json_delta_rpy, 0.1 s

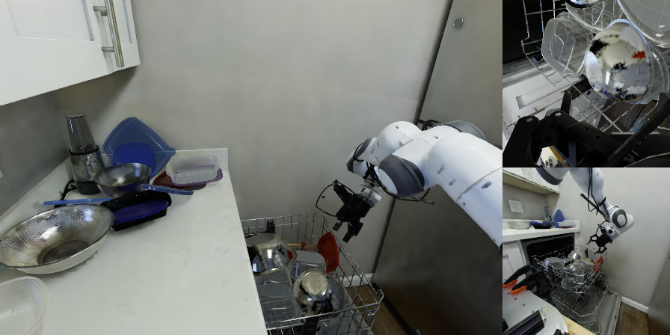R 578 -29 -122, -31 72 -62, 5 -64 -77, 88. Camera -93 526 531, 87 -26 -42, -28 -96 1

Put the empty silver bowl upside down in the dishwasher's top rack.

{"arm": {"position": {"x": 0.3, "y": -0.1, "z": -0.3}}}
